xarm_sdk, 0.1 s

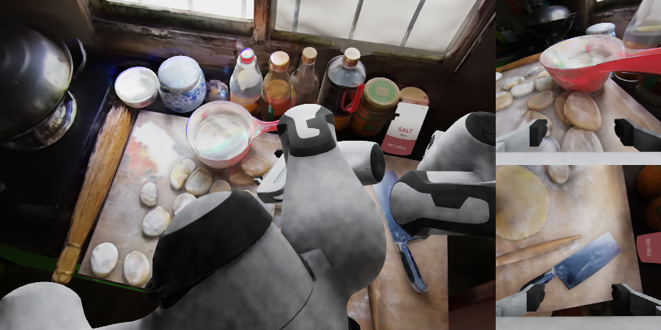R 456 -262 120, 1 -1 -100, 98 -18 1, 78. L 498 56 62, 18 70 -70, 92 -36 -12, 78. Camera 85 23 889, 44 9 -89, 20 -98 0
right.set_servo_cartesian([456.3, -261.6, 120.3, 179.6, 0.6, 79.7])
right.set_gripper_position(848)
left.set_servo_cartesian([498.4, 56.4, 62.1, -170.0, -45.1, 61.5])
left.set_gripper_position(850)

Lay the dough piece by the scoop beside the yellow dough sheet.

right.set_servo_cartesian([459.0, -260.4, 117.8, 180.2, 0.1, 79.9])
right.set_gripper_position(846)
left.set_servo_cartesian([500.7, 54.1, 56.4, -169.2, -45.3, 61.1])
